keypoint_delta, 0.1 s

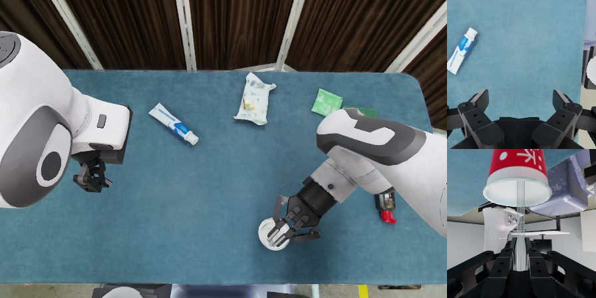R 131 696 47, -67 38 -63, 69 1 -73, 11. L -221 555 185, 3 100 0, -7 0 -100, 85. Camera 872, 1 93 36, 100 -1 0

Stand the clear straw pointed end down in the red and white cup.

R501516507509504490504503498
